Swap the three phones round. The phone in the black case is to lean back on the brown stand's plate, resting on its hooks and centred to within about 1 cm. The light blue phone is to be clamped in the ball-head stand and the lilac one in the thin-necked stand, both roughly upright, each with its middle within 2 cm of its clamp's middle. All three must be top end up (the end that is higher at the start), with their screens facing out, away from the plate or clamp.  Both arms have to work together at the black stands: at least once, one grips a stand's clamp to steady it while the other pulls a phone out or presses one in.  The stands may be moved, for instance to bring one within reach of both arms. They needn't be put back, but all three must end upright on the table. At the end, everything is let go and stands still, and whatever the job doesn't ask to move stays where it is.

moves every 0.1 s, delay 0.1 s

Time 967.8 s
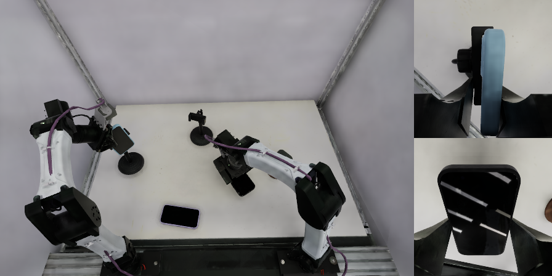C555 R525708347496596528586489550076 L413669364548570552571503429024

R526475519514519502490 L545479490510517497490
R527475520514520502490 L547480490510518497490
R525477518513518502490 L543479492510517496490
R528476519514519502490 L546478490510518496490
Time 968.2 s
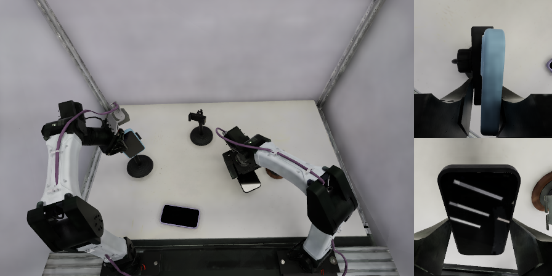C555 R534704351502593536594486531076 L426669359555571544559504420024

R529475520514520501490 L547477489510518495490
R526476518514518501490 L544478490510517495490
R528475520514519501490 L548478489509518494490
R530475519514520501490 L549479488508518494490
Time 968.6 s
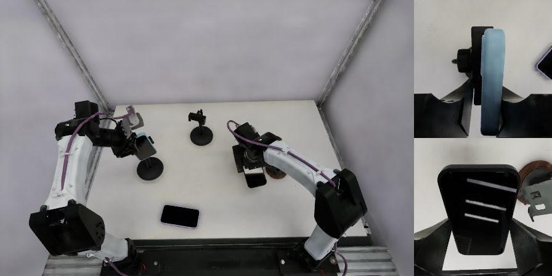C555 R541701354507591541598485516076 L436669356559571538550505413024

R528476518514519501490 L544480490508516494490
R530475519514520500490 L547481488508517493490
R531475519515520500490 L548480487508517493490
R528476518514518500490 L543480489508515493490
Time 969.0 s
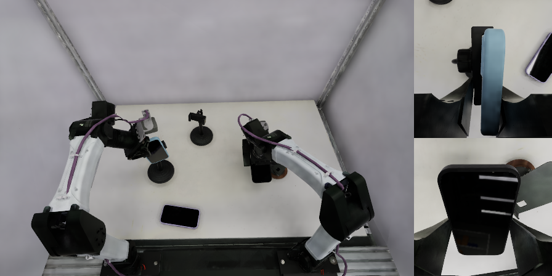C555 R549698358515588546599485498076 L448669353564571529537505407024

R531474518515520500490 L547479489508516492490
R532473519515521499490 L547479490508516492490
R529474518515519499490 L543480492508515492490
R532473519515520499490 L547480492507515492490
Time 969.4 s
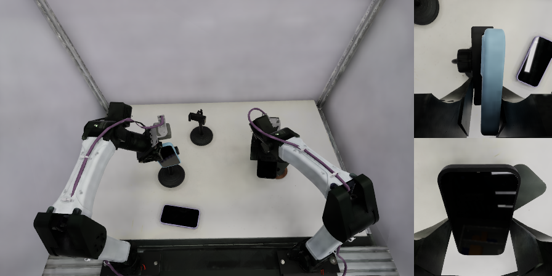C555 R558695361524584548596486477076 L461669347568571518521504402024

R533470520516521499490 L548480492507515491490
R530469519516519499490 L544480495507514491490
R532466521517520499490 L547480495507515491490
R532463522518521499490 L548481495506515491490
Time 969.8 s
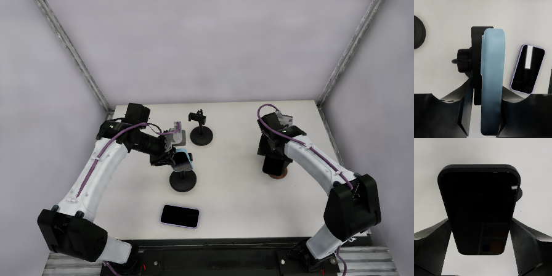C555 R565695363532582548591486462076 L471669343570571510510504401024

R529462522518519499490 L546481498506514491490
R533461523518521499490 L550482499506515491490
R535462522517522498490 L551481500506515490490
R531465519516519498490 L545479503507512490490
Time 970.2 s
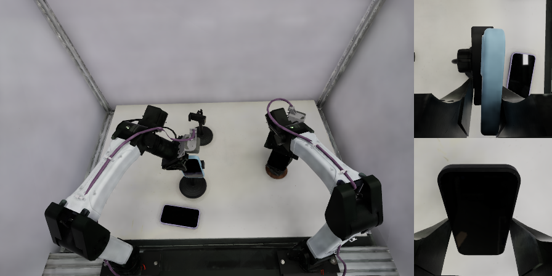C555 R574690368541577549582492444076 L483671338570571498495502400024

R534472520515520497490 L536485506507509490490
R535481520513519497490 L526491509507505490490
R532492522511515497490 L519495511507503490490
R528499523509511497490 L515500511506503490490
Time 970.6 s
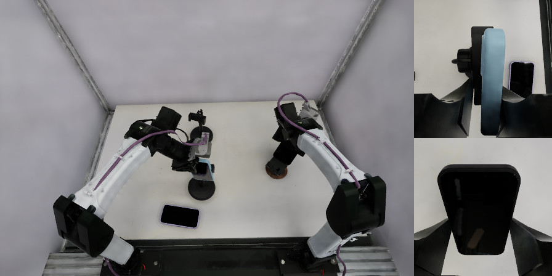C555 R581687371548574548573497432076 L489672337571571495489504401024

R518500521508506496490 L513497509505503491490
R510496517507503496490 L512494509505503491490
R507493513507502496490 L514494509506503490490
R507493510505502496490 L513497510506503490490
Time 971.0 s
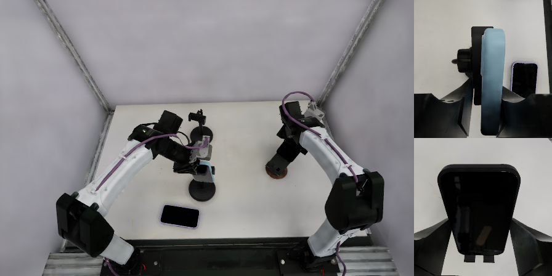C555 R585688374550573547569499428076 L489677337571571494489503401024

R507494508505502496490 L512499508506503491490
R507493508504502496490 L510500507504502493490
R507493508504502496490 L509502506503502494490
R507493507504502496490 L508504506503502495490
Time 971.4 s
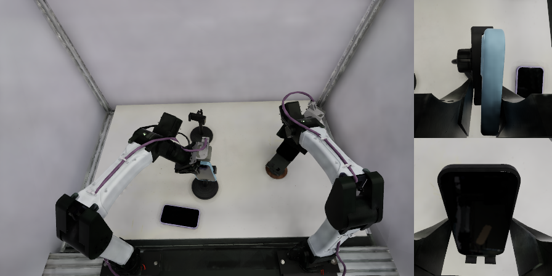C555 R585689375550572548569500428076 L491678338574567496488507401024

R507493507504502496490 L506507506502501496490
R507493507504502496490 L505508505502501497490
R507493507504502496490 L504507505
R507493508504502496490 L503506505
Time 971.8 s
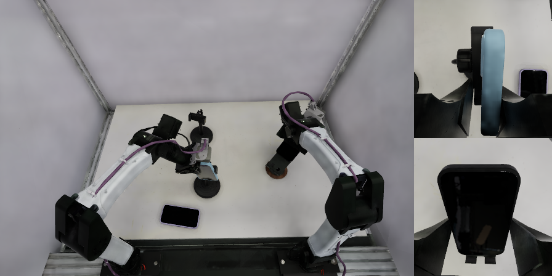C555 R585689375550572548569500428076 L492678339575566497488510401024

R506493507504502497490 L503506505
R505495505503502497490 L502506504
R504496504502501498490 L502506504
R504496504 L502506504
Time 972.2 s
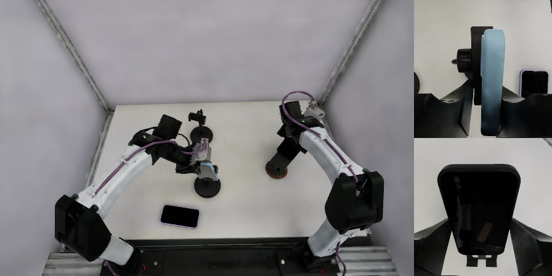C555 R586688376552570549568500427076 L492678339576565497487510401024

R503497503 L502506504
R503497503 L502506504
R503497503 L502505504
R503497503 L502505503
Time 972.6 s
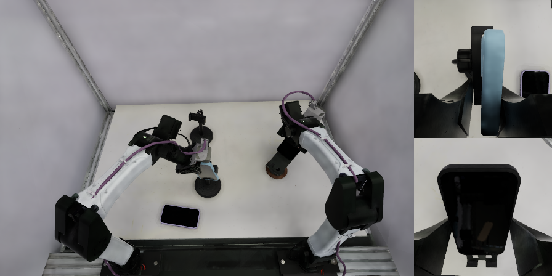C555 R586688376552570549568500427076 L492679339576565497487511401024

R503497503 L501505503
R503497503 L501505503
R503497503 L501505503
R502498502 L501505503
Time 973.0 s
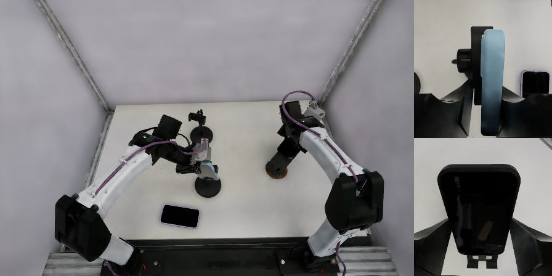C555 R587687376553569549568501426076 L492679339576565497487511401024

R501498502 L501505503
R500498501 L502505503
R499498501 L502505502
R499498501 L501504502
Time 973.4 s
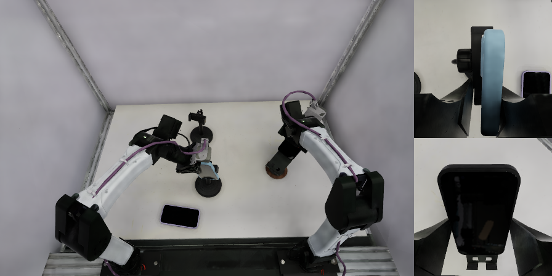C555 R587687376553569549567501426076 L492679339576564497487511401024

R499498501 L499504501
R499498501 L499504500
R499498501 L499504500
R499498501 L499504500
R499498501 L499504500
R499499501 L499504500
R499499501 L499504500
R495505497 L499504500
R490511493500500501490 L499504500
R486518489499501501490 L499504500
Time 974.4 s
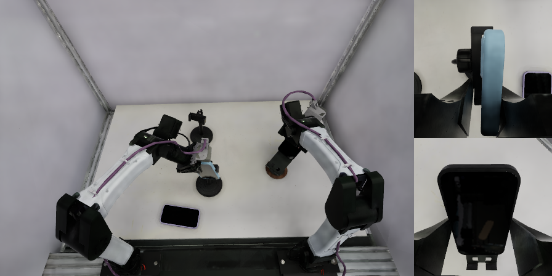C555 R587687376553569549567500426076 L493679340577564497487511401024

R484523484 L499504500
R483522485 L499504500
R485520486500502502490 L499503499
R488516489501502503490 L498503499
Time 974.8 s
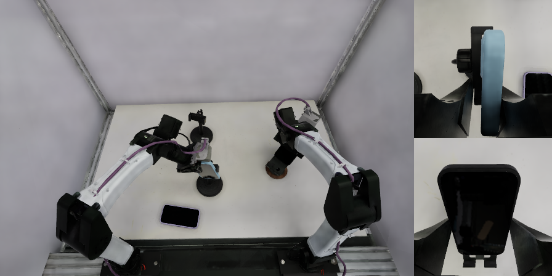C555 R583695372553571547568497427076 L493679340577564497487511401024

R491514491502503503490 L498503499
R491514491501502503490 L498503499
R490514491501502502490 L498503499
R490513490 L498503499
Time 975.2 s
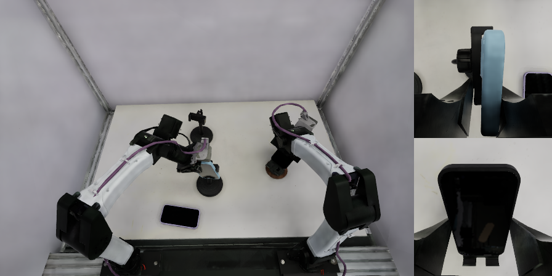C555 R581698371553571547567499426076 L493679340577564497487511401024

R491512489500502502490 L498503499
R492511489 L498503499
R493509489500502502490 L498503499
R494508490 L498503499
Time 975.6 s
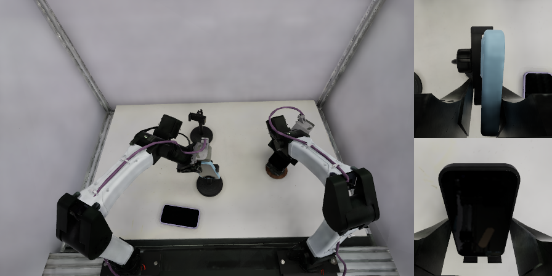C555 R579701370552572546567499426076 L493679340577564497487511401024

R494508489 L498503499
R494508489499501502490 L498503499
R494508489 L498503499
R495507490 L498503499
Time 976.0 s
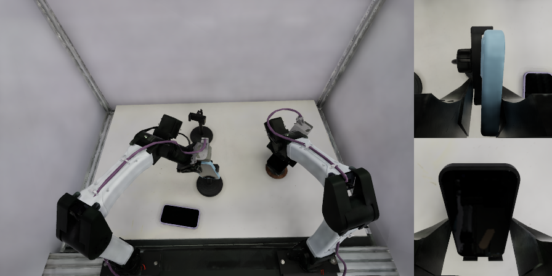C555 R578702369552572546567499426076 L493679340577564497487511401024

R496506490 L498503499
R497506491 L498503499
R497506491 L498503499
R497506491 L498503499
R497506491 L498503499
R497506491 L498503499
R497505492 L498503499
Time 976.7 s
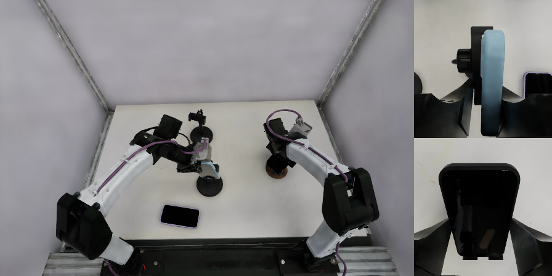C555 R577703368552572546567500426076 L493679340577564497487511401024

R498503493 L498503499
R498503494 L498503499
R498503494 L498503499
R498503494 L498503499
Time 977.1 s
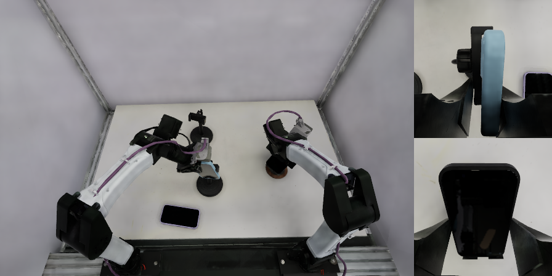C555 R577702368552572547566501425076 L493679340577564497487511401024

R498503494 L498503499
R498503494 L498503499
R498503494 L498503499
R498503495 L498503499
R498503495 L498503499
R498503495 L498503499
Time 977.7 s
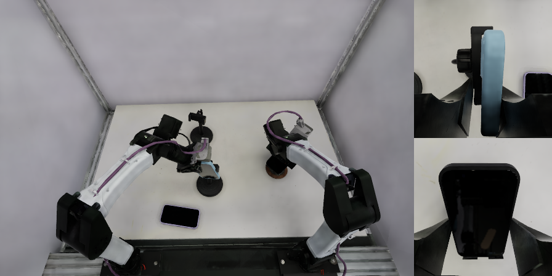C555 R577702367552572547566501425076 L493679340577564497487511401024

R498503495 L498503499
R498503495 L498503499
R498503496 L498503499
R498503496497499501490 L498503499
R498503496 L498503499
R498503496 L498503499
R498503496 L498503499
R498503496497499501516 L498503499499500501540
R498503496497499501516 L498503499499500501540
R498503496497499501515 L498503499499500501540
L498499497500500501532
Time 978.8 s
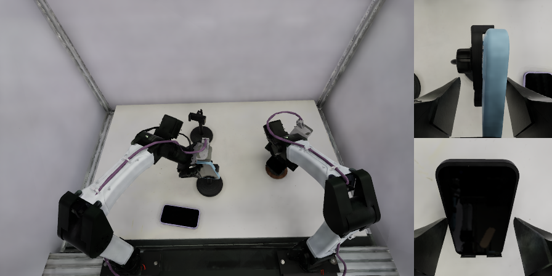C555 R577703366551574545566499425091 L493681340576565496487509401064

R500500503 L499495497501500500527
R500499504 L499494497501500500519
R501499504 L498494497
R501499504 L499494497
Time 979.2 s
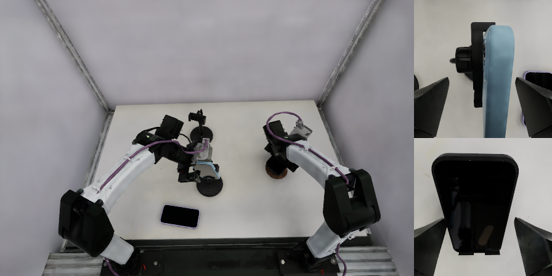C555 R577704365551574544566499425091 L493681341576565497487509401090

R501498504 L499494497
R501499504 L499494497
R501499504 L499494497
R501499504 L499494497
R496487500502500499500 L499494497
R491474497503501499500 L499494497
R486463493504501499500 L492482497
R484450494506501499500 L484470497
R483448495508499503500 L479460498
R483452493508497506500 L476452501
